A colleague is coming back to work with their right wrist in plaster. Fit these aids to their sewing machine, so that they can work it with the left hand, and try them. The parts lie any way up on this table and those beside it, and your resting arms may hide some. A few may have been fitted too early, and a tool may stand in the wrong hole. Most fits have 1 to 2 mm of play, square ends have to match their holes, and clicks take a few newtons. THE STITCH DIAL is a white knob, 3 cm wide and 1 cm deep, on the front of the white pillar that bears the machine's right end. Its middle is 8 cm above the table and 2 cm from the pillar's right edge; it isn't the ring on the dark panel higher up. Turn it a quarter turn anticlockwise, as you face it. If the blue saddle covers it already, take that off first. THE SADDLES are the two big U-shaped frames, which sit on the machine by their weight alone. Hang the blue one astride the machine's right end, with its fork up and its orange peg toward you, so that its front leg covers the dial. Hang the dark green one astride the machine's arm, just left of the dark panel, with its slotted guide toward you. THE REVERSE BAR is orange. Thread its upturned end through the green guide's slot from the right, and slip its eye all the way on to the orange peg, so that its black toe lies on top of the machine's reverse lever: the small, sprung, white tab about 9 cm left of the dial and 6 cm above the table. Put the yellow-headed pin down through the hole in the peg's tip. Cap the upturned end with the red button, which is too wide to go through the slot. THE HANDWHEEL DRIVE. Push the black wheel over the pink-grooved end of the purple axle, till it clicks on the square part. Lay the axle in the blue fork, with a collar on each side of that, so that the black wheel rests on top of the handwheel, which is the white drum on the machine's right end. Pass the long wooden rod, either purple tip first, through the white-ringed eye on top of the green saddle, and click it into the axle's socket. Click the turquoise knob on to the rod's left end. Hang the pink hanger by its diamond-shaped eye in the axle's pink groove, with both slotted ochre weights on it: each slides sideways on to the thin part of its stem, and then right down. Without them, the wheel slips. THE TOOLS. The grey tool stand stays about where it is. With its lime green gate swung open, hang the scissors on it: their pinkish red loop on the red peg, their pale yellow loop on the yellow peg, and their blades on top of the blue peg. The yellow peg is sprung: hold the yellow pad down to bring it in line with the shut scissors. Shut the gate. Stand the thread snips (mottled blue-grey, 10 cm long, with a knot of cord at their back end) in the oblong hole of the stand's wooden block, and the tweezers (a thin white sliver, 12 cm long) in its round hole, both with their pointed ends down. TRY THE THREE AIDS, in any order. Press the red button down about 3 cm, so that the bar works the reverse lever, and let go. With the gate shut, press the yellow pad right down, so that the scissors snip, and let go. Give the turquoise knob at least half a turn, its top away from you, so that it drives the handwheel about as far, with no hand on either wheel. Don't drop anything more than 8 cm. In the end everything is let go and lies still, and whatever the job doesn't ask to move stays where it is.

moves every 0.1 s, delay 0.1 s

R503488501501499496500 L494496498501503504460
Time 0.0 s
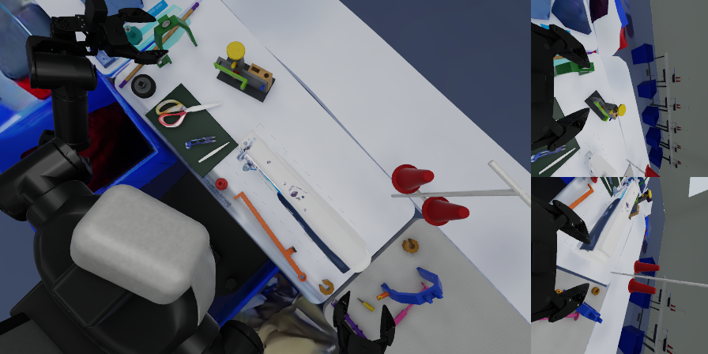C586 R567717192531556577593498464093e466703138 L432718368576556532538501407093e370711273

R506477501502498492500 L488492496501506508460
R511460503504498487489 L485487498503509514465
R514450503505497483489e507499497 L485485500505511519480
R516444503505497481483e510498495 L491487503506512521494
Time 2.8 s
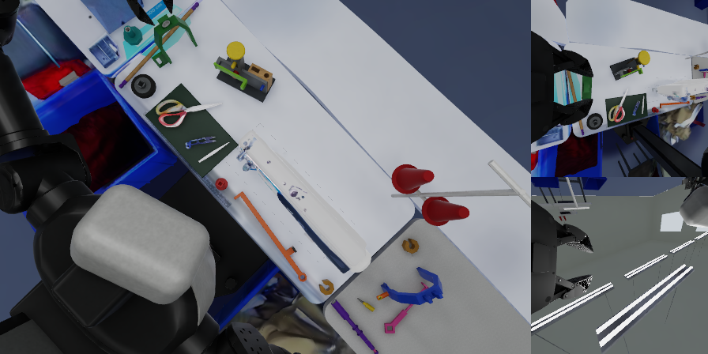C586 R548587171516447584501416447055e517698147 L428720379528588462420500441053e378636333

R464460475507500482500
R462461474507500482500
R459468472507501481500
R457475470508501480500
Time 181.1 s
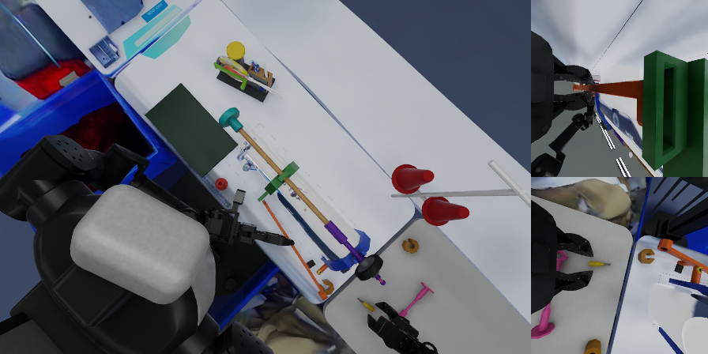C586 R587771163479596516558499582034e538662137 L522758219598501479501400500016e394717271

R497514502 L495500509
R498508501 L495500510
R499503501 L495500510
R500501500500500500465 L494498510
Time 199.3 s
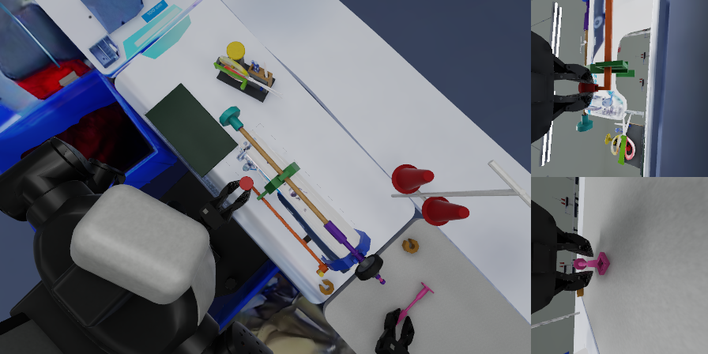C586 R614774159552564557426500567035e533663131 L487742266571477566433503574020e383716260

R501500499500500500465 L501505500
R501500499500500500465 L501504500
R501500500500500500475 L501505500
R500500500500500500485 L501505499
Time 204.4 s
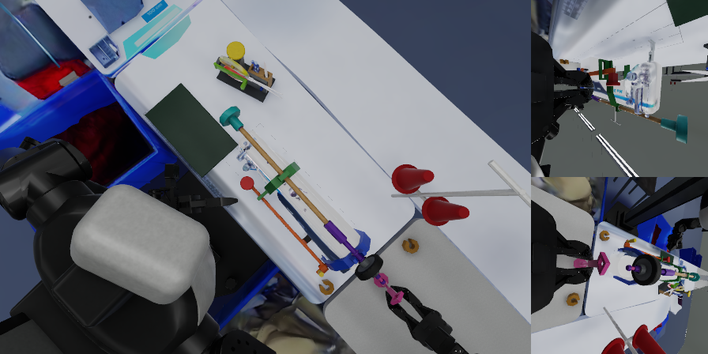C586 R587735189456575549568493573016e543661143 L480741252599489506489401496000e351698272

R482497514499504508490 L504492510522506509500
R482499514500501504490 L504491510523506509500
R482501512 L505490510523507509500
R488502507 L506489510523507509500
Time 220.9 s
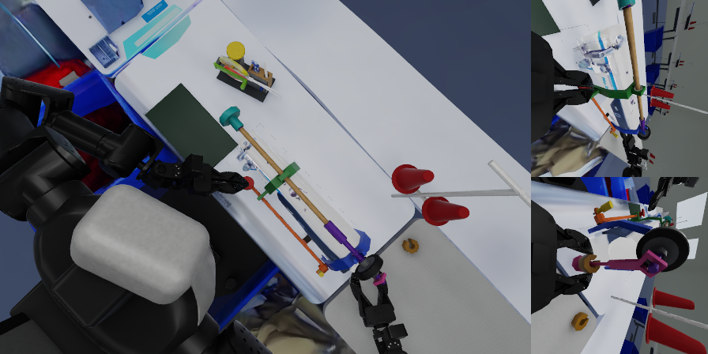C586 R574754202485547587599501517045e534664132 L488736263586550493504478403000e355686304

R500504502
R501503501
R500503501
R501502502
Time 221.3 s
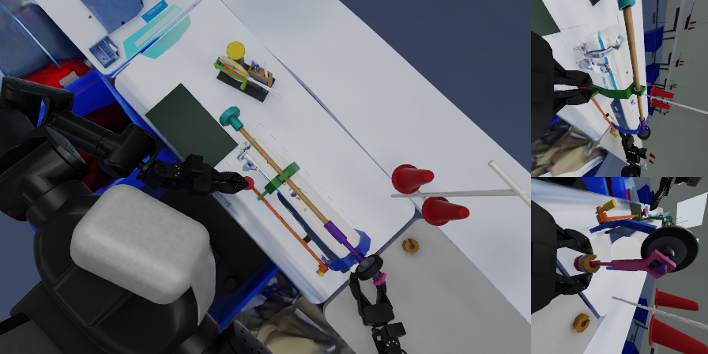C586 R574756202485547587599501517045e534666133 L488736263586550493504478403000e355686304

R500502502
R500503502
R500502502
R500501502
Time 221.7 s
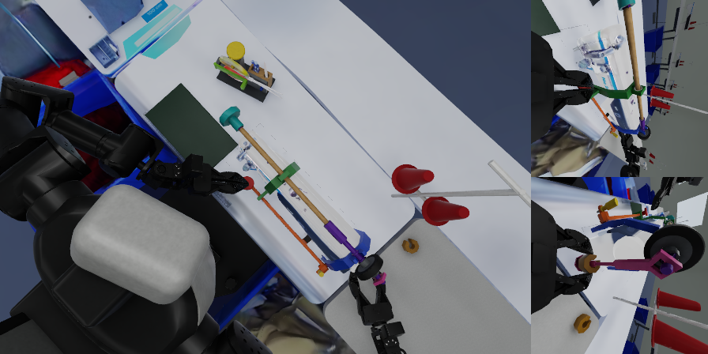C586 R574758202485547587599501517045e533668133 L488736263586550493504478403000e355686304

R501501502
R500503502
R500503502
R500503502
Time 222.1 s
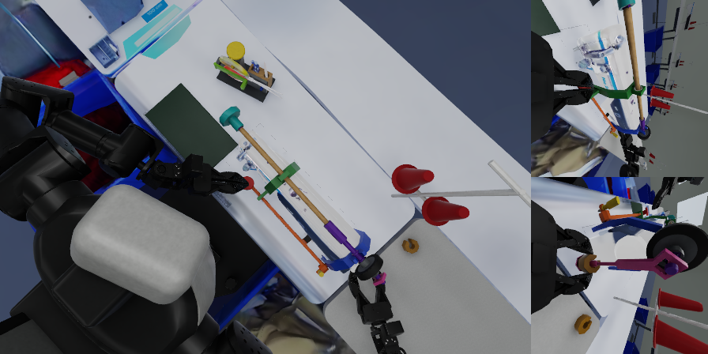C586 R574759202485547587599501517045e533669134 L488736263586550493504478403000e355686304

R501502502
hold
hold
hold
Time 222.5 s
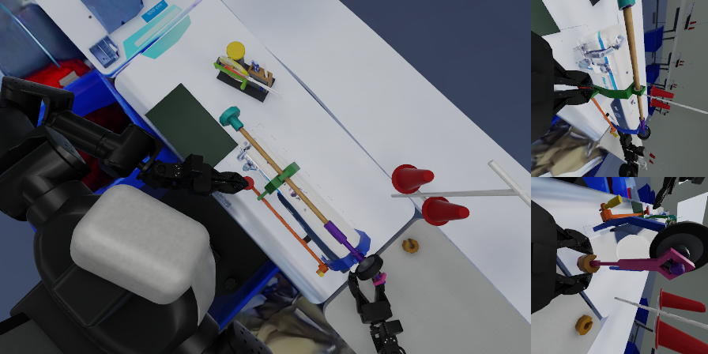C586 R574760202485547587599501517045e533670134 L488736263586550493504478403000e355686304

hold
hold
hold
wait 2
R500500500500500500523
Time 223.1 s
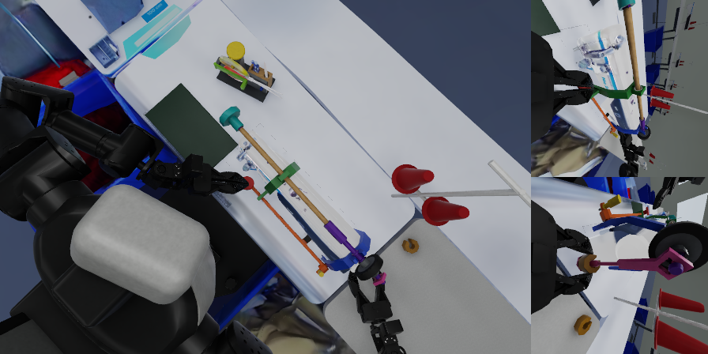C586 R574760203485547587599501517045e533670135 L488736263586550493504478403000e355686304

R500500500500500500523
R500500500500500500520
R499502499499500500509
R499502499
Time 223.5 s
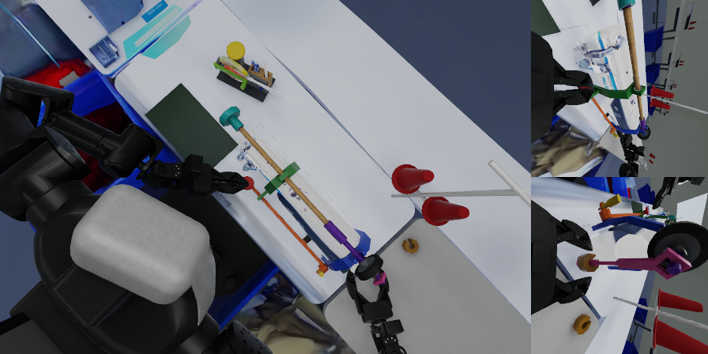C586 R575759203485547587599500517065e533670135 L488736263586550493504478403000e355686304

hold
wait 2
R501496491
R502491483
R504489476
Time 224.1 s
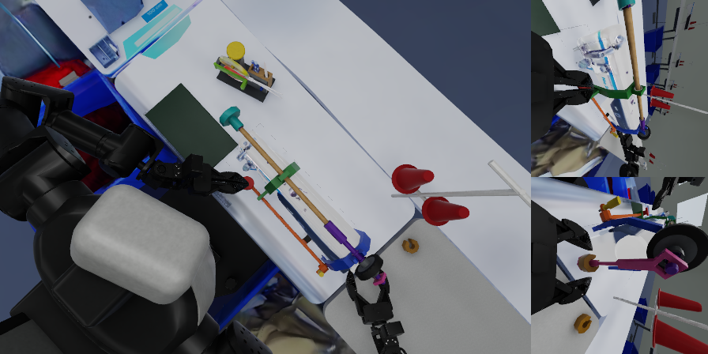C586 R575758201485547587599500517066e533669134 L488736263586550493504478403000e355686304

R506488474
R516486483497506501500
R525485494494510501500
R536483505492514501500
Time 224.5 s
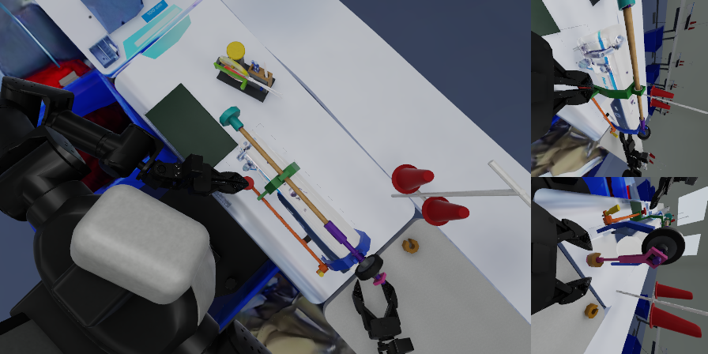C586 R580753193490549586599502511066e534663132 L488736263586550493504478403000e355686304

R545483513491517501500
R549493517491518500500
R550505519491519500500
R543517518492517500500
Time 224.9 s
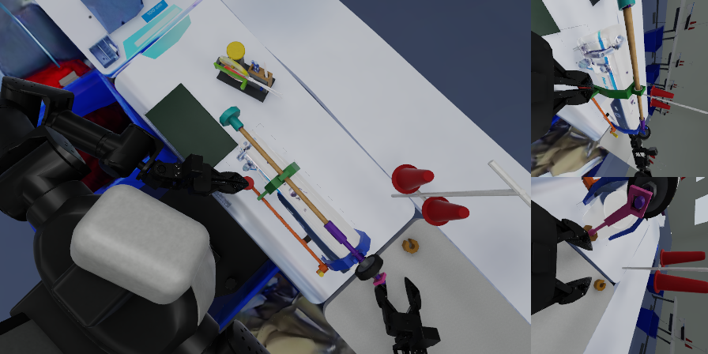C586 R599751196511562577599503484066e536651131 L488736263586550493504478403000e355686304

R541522519494514500500
R532524518496511500500
R529519518497509499500
R518515515499505500500
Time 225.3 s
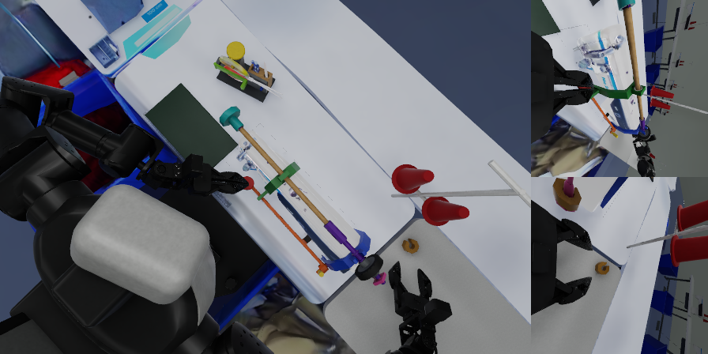C586 R614761202525570567593501464066e538658135 L488736263586550493504478403000e355686304

R511511515
R505506507
R502501504
R502499500
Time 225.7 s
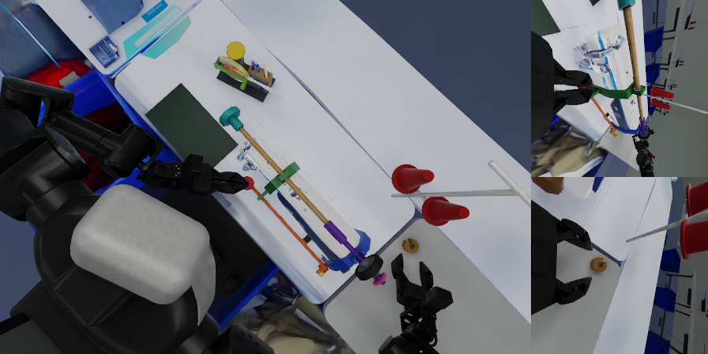C586 R617766207526570566592501462066e539665139 L488736263586550493504478403000e355686304

hold
hold
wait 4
R502504505
R504508508499499500500
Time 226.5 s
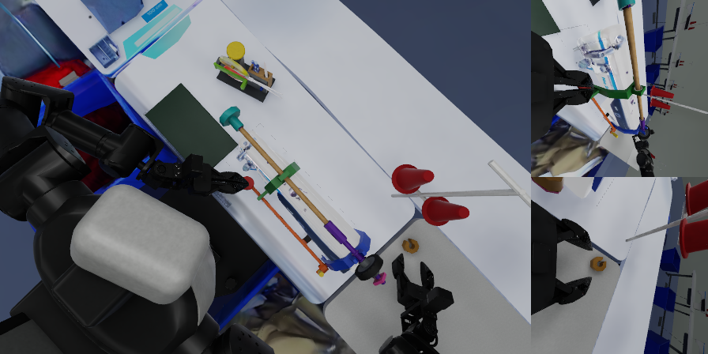C586 R618766207527570566592501462066e539666139 L488736263586550493504478403000e355686304

R504510510
R505509510
R504510510
R503508507
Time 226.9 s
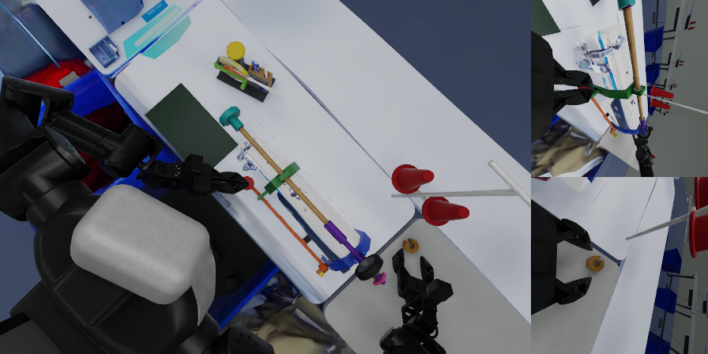C586 R620770211526571566593501463066e539670143 L488736263586550493504478403000e355686304

R503507506
R504509507
R503510509
R503510509
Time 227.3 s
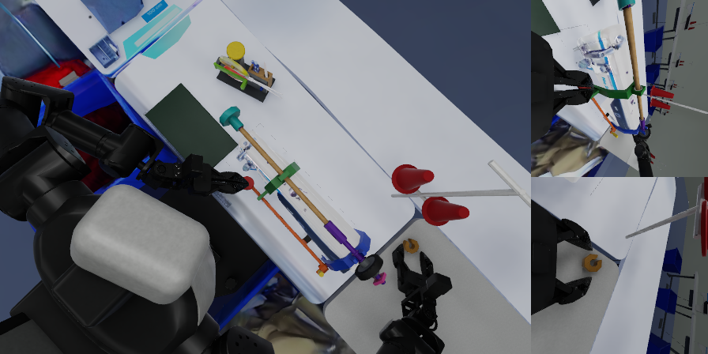C586 R621773214526570566593501463066e540674147 L488736263586550493504478403000e355686304

R502506504500499500460
R501502501500499500460
R501500499500500500460
R500500500500500500460
